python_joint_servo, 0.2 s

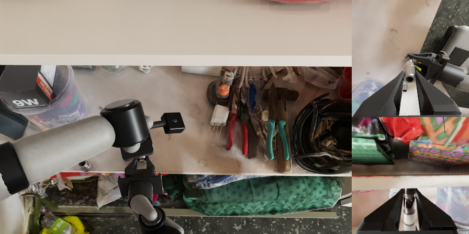R joints -37 23 -94 -78 -117 29 -53, 473 -13 19, 90 8 -43, -8 100 0, 26. L joints -62 2 -74 -65 21 66 -42, 476 -14 101, 1 0 -100, -96 -29 -1, 26. Camera 250 -113 737, 44 2 -90, 1 -100 -1
right.servo_j([-0.638, 0.395, -1.632, -1.353, -2.044, 0.510, -0.921])
right.gripper.move(0.026)
left.servo_j([-1.077, 0.041, -1.297, -1.140, 0.368, 1.150, -0.727])
left.gripper.move(0.026)

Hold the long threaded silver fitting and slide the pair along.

right.servo_j([-0.638, 0.395, -1.632, -1.353, -2.044, 0.510, -0.922])
right.gripper.move(0.000)
left.servo_j([-1.169, 0.098, -1.455, -1.184, 0.231, 0.829, -0.907])
left.gripper.move(0.000)
